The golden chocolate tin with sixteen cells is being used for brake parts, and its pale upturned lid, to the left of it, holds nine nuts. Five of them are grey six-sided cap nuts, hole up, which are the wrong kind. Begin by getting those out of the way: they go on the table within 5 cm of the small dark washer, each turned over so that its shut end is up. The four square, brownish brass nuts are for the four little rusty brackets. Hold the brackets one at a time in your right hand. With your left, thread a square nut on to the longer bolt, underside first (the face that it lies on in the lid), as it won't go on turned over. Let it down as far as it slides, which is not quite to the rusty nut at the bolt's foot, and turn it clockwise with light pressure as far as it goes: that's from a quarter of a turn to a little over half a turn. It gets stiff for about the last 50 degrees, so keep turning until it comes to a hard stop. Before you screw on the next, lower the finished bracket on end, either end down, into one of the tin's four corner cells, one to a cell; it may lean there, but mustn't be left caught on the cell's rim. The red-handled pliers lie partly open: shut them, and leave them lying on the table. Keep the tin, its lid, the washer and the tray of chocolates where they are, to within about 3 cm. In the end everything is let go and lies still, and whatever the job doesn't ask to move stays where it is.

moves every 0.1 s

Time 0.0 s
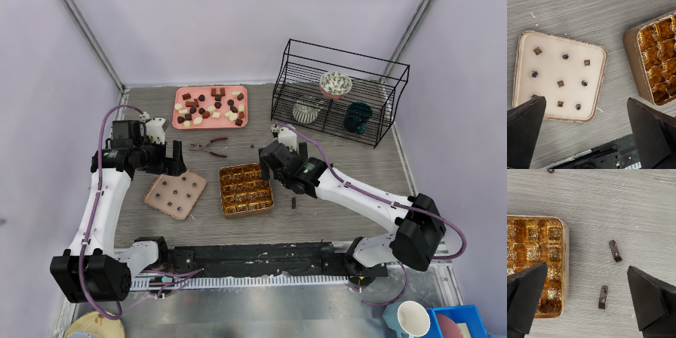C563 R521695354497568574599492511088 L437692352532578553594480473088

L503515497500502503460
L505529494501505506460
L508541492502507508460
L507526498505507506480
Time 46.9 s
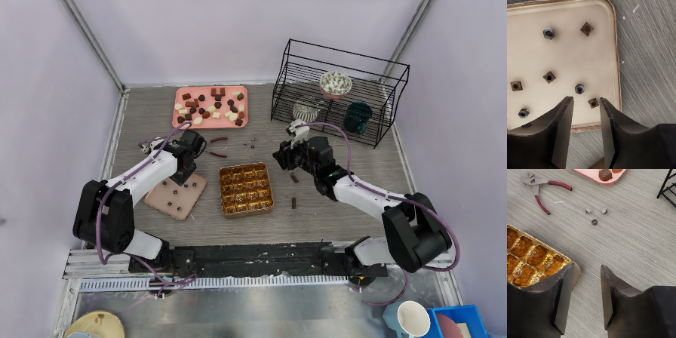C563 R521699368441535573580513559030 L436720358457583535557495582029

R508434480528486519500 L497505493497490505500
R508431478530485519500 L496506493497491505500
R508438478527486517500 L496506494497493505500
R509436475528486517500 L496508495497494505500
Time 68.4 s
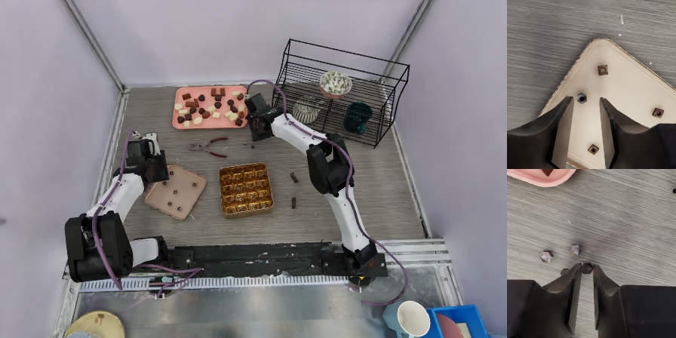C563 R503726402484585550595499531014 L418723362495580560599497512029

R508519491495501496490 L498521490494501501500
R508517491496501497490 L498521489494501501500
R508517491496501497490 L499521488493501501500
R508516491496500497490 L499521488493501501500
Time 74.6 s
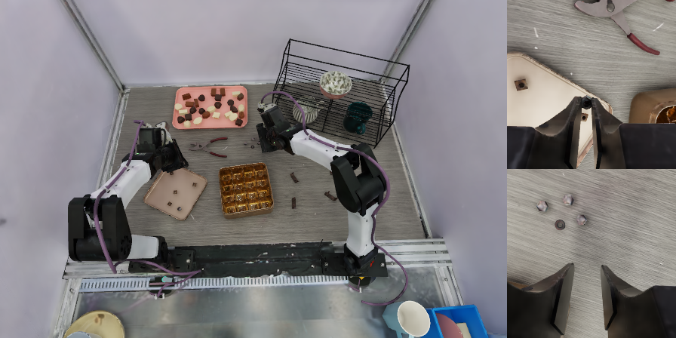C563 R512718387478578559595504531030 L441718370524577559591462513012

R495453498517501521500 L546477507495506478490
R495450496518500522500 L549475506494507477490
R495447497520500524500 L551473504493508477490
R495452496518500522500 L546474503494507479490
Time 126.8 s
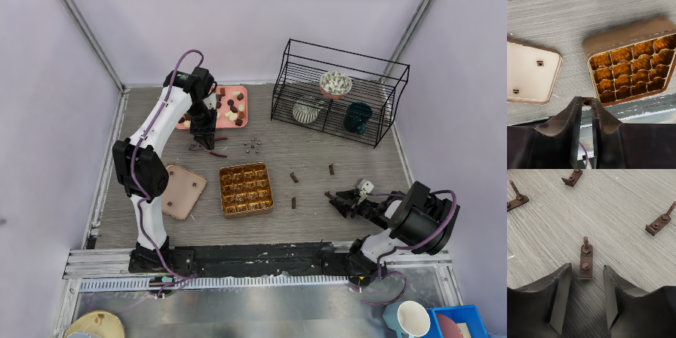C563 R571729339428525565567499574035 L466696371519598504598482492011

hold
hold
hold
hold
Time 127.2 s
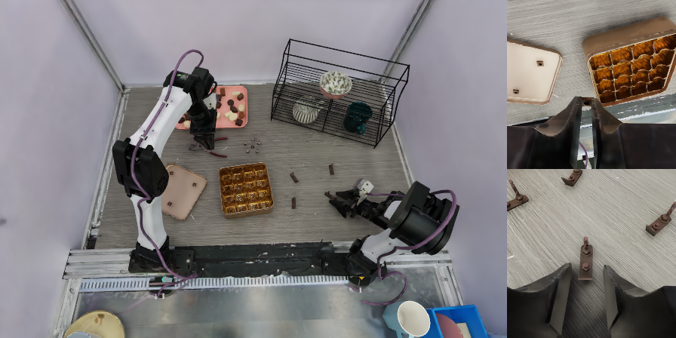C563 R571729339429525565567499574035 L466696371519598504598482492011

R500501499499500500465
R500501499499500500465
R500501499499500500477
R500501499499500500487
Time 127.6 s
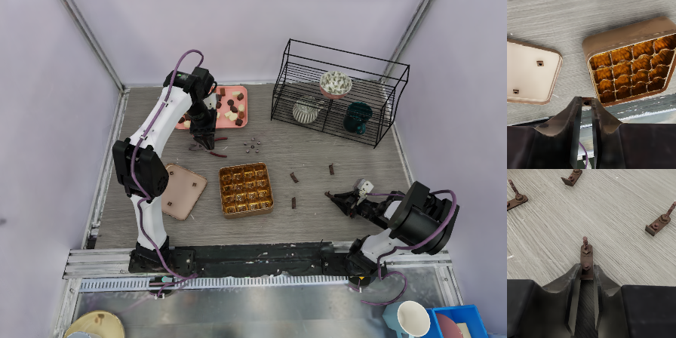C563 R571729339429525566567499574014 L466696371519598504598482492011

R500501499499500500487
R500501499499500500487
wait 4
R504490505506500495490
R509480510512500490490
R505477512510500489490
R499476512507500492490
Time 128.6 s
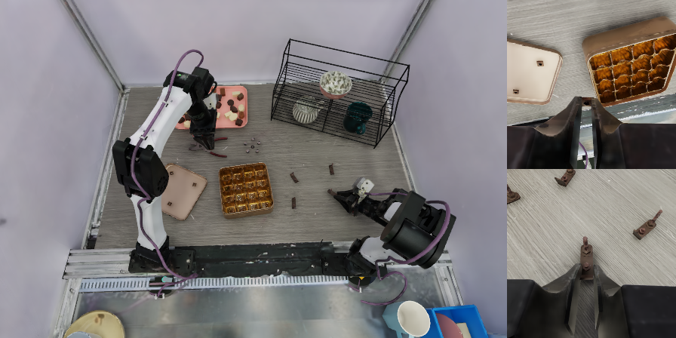C563 R572726341431528567567488573014 L466696371519598504598482492011

R492480509500500496490
R491483508497501499490
R493483510496503499490
R493483510496503499490
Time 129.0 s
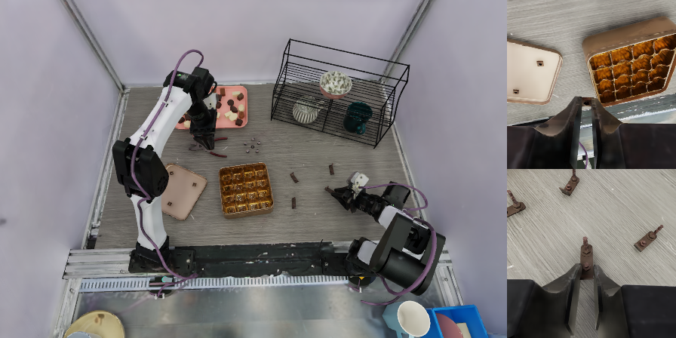C563 R568722342432534565566489575014 L466696371519598504598482492011

R492482511496504498490
R491481513496504498490
R485479518495507495490
R480477523493510493490
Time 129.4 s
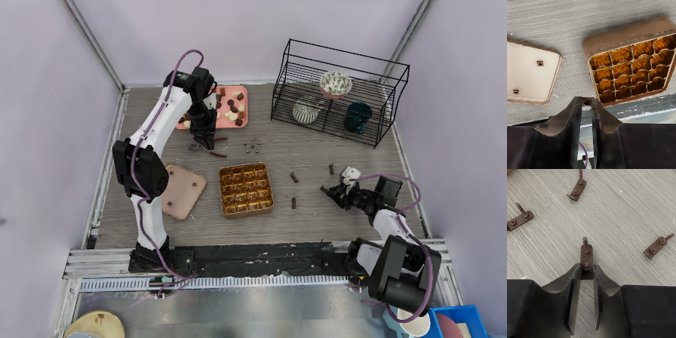C563 R563721342434544561566493575014 L466696371519598504598482492011

R474474531494514490490
R475470539496519489490
R481472539499521490490
R482471541503524491490
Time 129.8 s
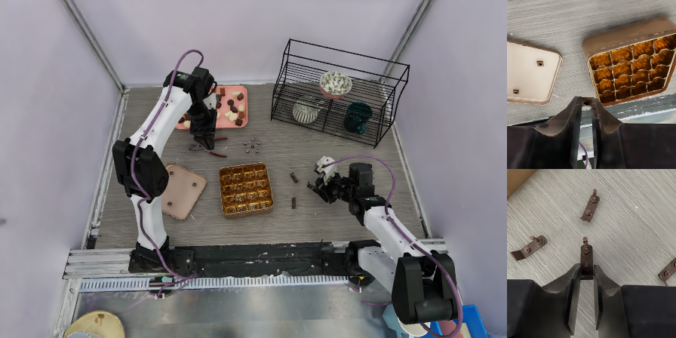C563 R551718345445559559569492572014 L466696371519598504598482492011

R479471542506526492490
R474469542508525492490
R469465543511525495490
R468461545515526497490
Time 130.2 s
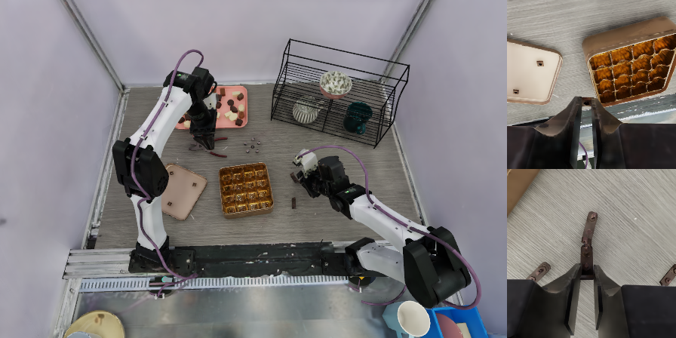C563 R541717350463569563576484563014 L466696371519598504598482492011

R464460543516526499490
R473463538516521502490
R471462536517521504490
R467462533519521505490
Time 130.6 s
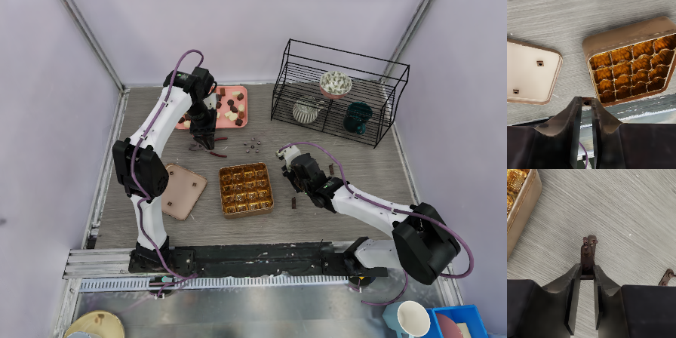C563 R533715354479568571583473550014 L466696371519598504598482492011

R454461532520520505490
R459463529518517507490
R461462528519518509490
R461462526520519511490
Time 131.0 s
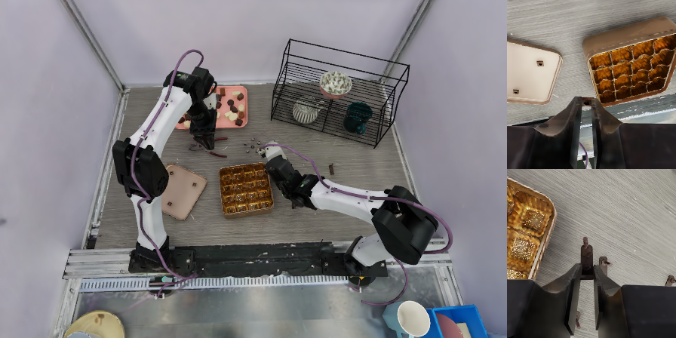C563 R522713358490562578586465538014 L466696371519598504598482492011

R452463522521519510490
R458466519518516511490
R460466516519516512490 L507501493
R462467514519517513490 L514502486
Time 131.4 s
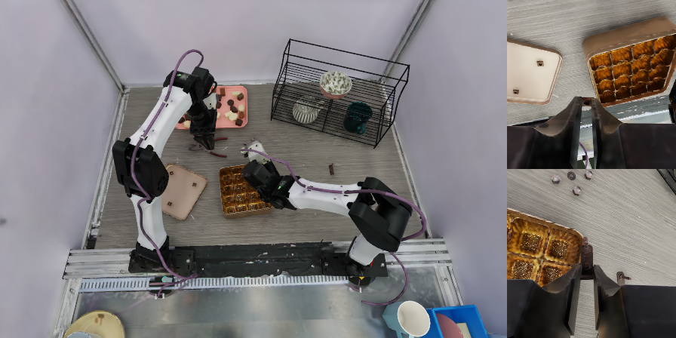C563 R509710359497553585589463526014 L466696371519598504598482492011

R454468511520517513490 L521503479
R460471509518514512490 L520503478
R463474506518515513490 L519504481
R464475503518515514490 L515506484
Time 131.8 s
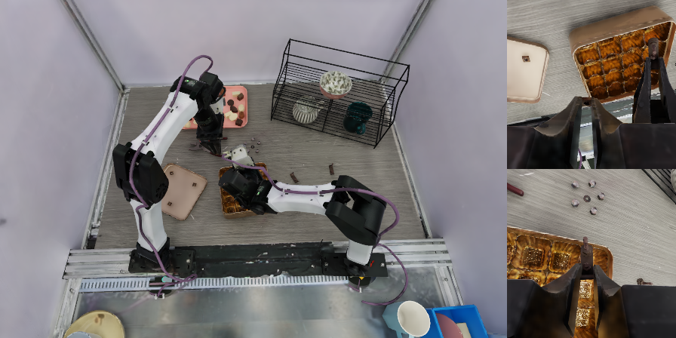C563 R497709358502543590592463515014 L472696366519598505598481490011

R458476502519515515490 L514509484
R464478501516513514490 L512508485499499500490
R471480500515512514490 L510507489
R478481501514512513490 L506507492
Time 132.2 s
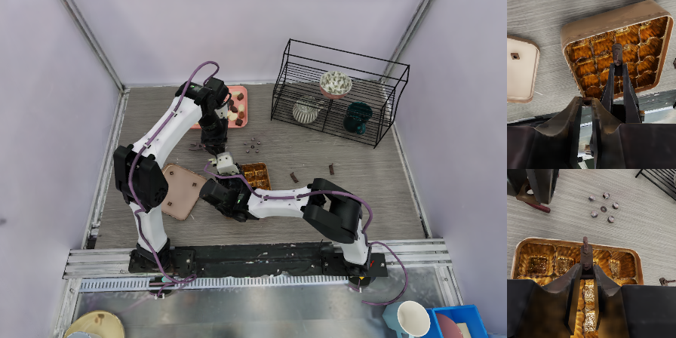C563 R486709356506534594594467506014 L475697363519598505598481491011

R479482501514511513490 L504507493
R479483500513509512490 L504508493
R482483500511508512490 L504507493
R485481502510508512490 L504506493
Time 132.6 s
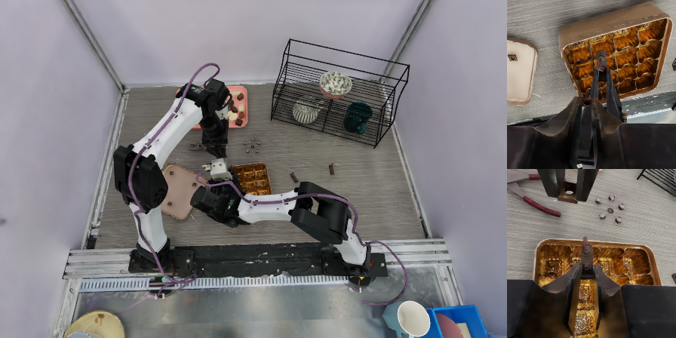C563 R481711354509528595595470500014 L475698363520598506598481491011

R486480503510508512490 L504506493
R487481503510507511490 L503506492
R488483502509507510490 L503506492
R488484501509506509490 L503506492
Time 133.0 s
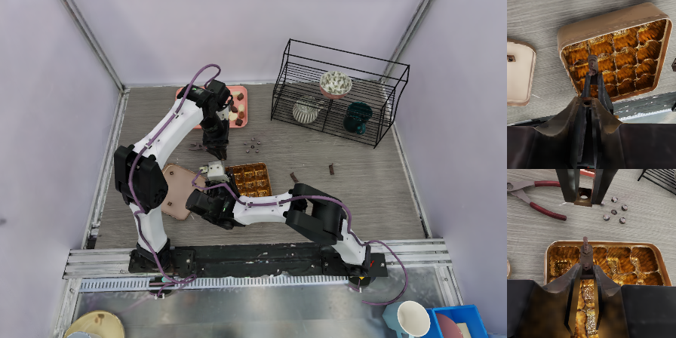C563 R478711353510525596596473497014 L476699363520598506598481491011

R489482503508506509490 L503505492
R492482504508505508490 L502505493
R494481505507505508490 L502504493
R495481505507505508490 L501504493
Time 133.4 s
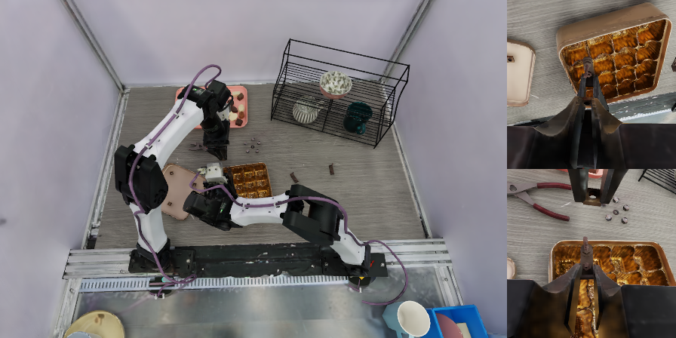C563 R477711352511524596596474495014 L476699363520598506598481491011

R495482505506504508490 L501504493
R495482505506504508490 L501503494
R495484504505504507490 L501502496
R495487503504503506490
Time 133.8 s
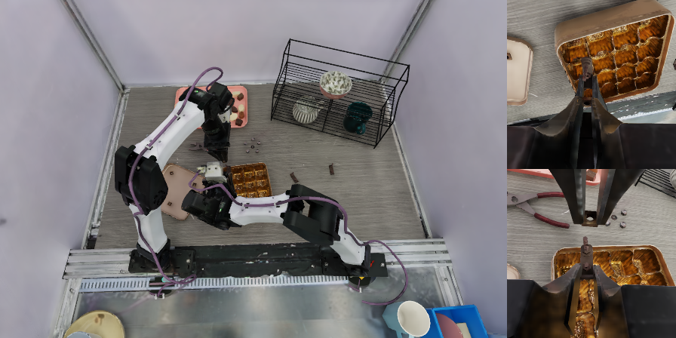C563 R476708353513521597597479492014 L477700361519598504598481491011

R497492502503502504490
hold
R501503499
R501504499
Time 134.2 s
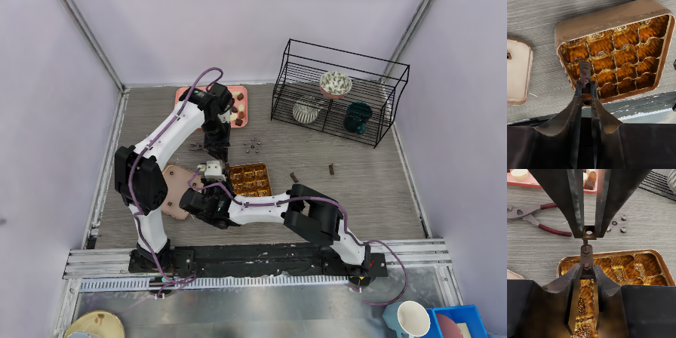C563 R475705354514519597598482489014 L477700361519598505598481491011

R501505499
R501505499
R501505499
R501505499
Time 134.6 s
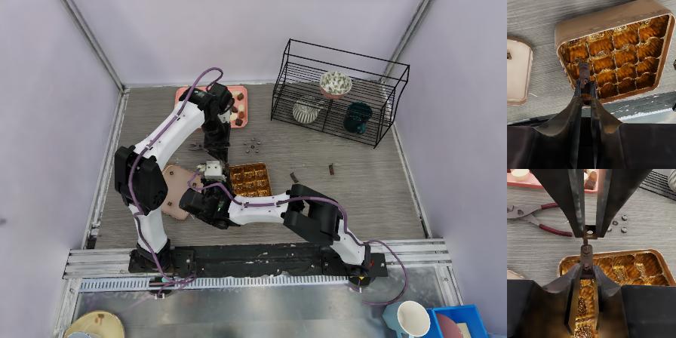C563 R475706354514519597598482489014 L477700361519598505598481491011

R501504499
R502503499
R501502499
R501502500
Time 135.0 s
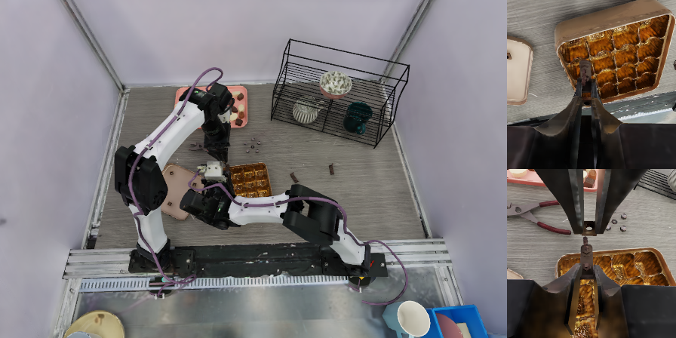C563 R476707353514519597598481489014 L477700361519598505598481491011

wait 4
L500503500
L499506501
L499506501
L500507502
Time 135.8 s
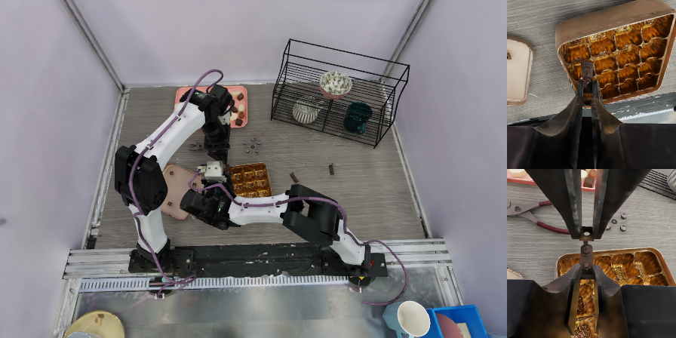C563 R476707353514519597598481489014 L476702361519598504598481492011

L500507503
L500507503
L500504503
L500501503
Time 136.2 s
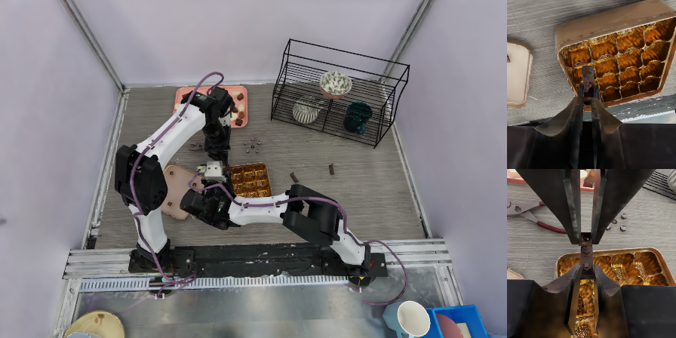C563 R476707353514519597598481490014 L476704361519598504598482492011

L500500503
L500500502
L499500502
hold
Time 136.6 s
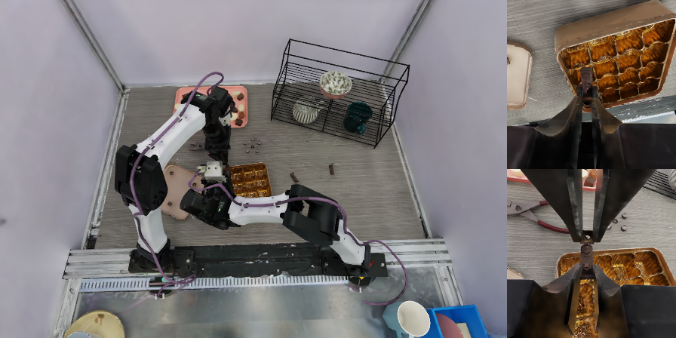C563 R476707353514519597598481490014 L477704361519598504598481491011

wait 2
L499502502
L499503502
L499503502
L499503501
L499502501
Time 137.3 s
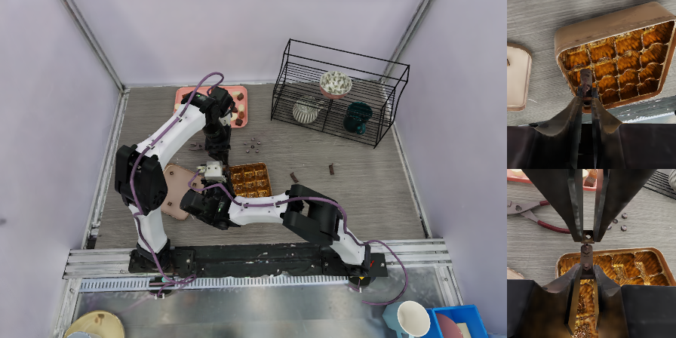C563 R476707353514519597598481490014 L477704362519598505598481491011

L499502501
L499502500
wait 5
L500495499
L500489498
L498482498
L496474497
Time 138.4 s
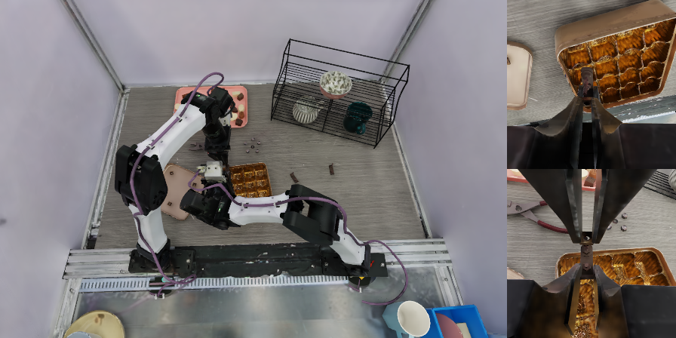C563 R476707353514519597598481490014 L477703361519598504598481491011

L497475499
L497481498
L497491497
L498496498
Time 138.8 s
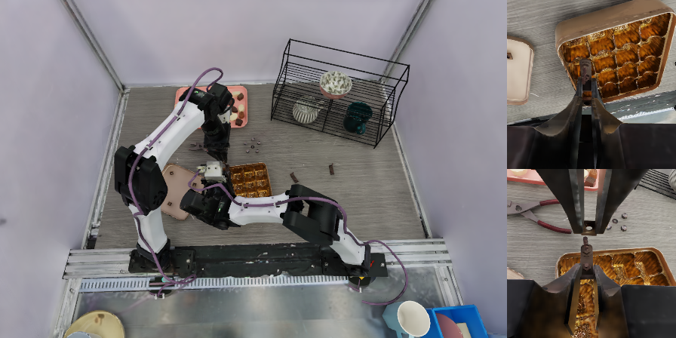C563 R476707353514519597598481490014 L476700361519598504598481490011

L499499500
L499502500
L499502500
hold
hold
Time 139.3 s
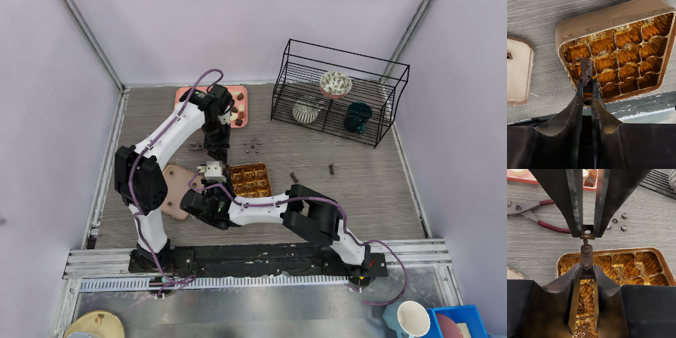C563 R476707353514519597598481490014 L476701361519598504598482490011

L499498501
L499498501
L499498500
L499498500
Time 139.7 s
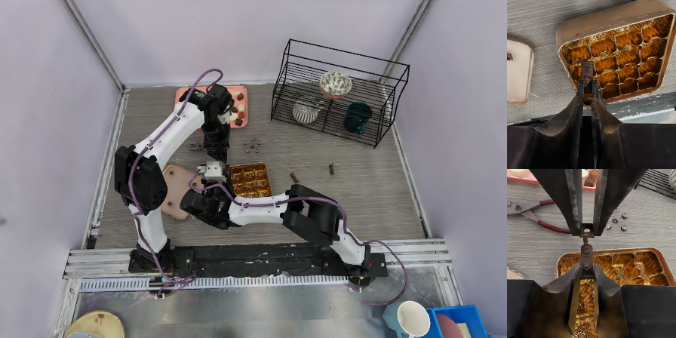C563 R476707353514519597598481490014 L476701361519598504598481491011

hold
hold
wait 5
L500503500
L500506500
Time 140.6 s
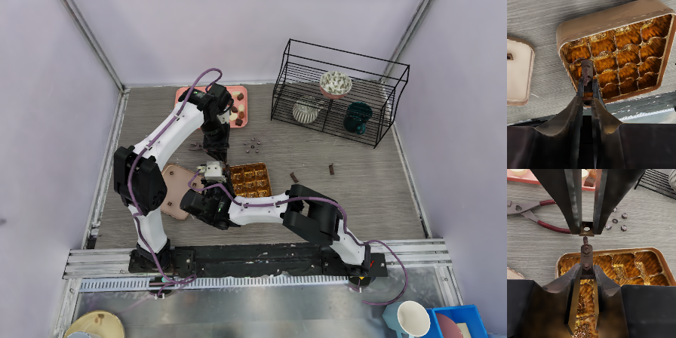C563 R476707353514519597598481490014 L476701361519598504598481491011

L501507501
L501508502
L502508503
L501508503
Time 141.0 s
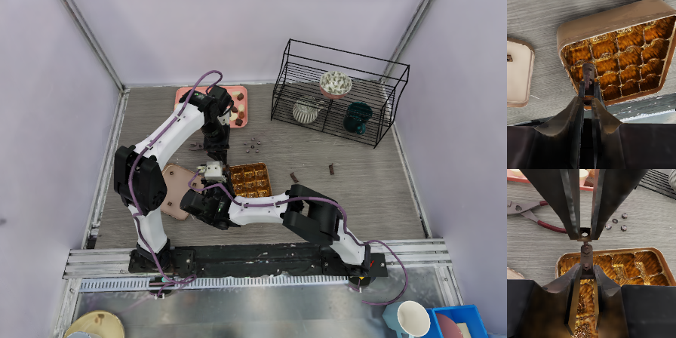C563 R476707353514519597598481490014 L476703361519598504598481491011

L501506502
L501503503
L501502502
L501502501
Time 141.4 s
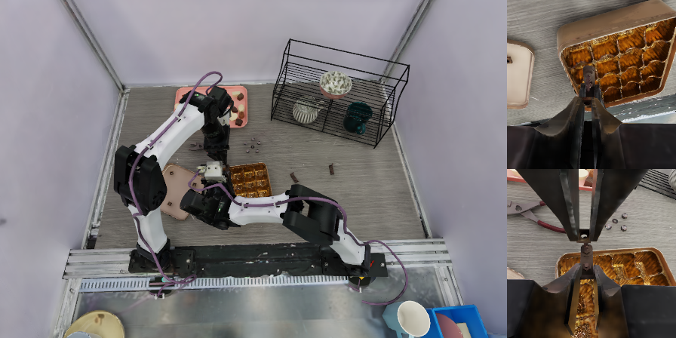C563 R476707353514519597598481490014 L476703361519598504598481491011

L501502501
L501502501
L501502501
L501502500
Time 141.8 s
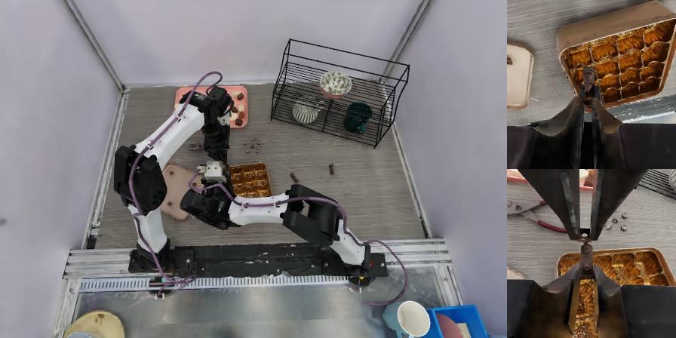C563 R476707353514519597598481490014 L476703362519598505598481491011

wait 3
L501503501
L501504501
L501504501
L501504501
L500504501
L500504500
L500504500
L500504500
L500504500
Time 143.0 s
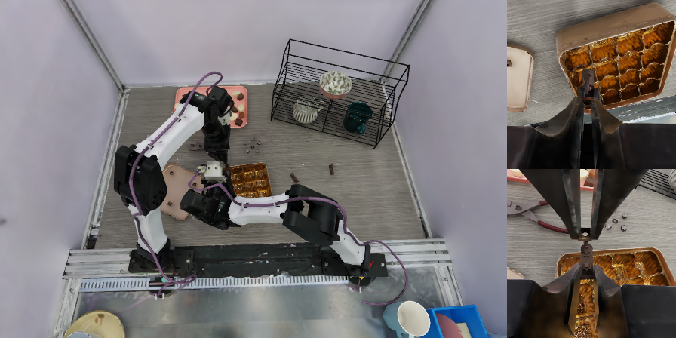C563 R476707353514519597598481490014 L476704362520598505598481491011

L500503500
L500502500
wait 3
L501501501
L501502502
L501502502
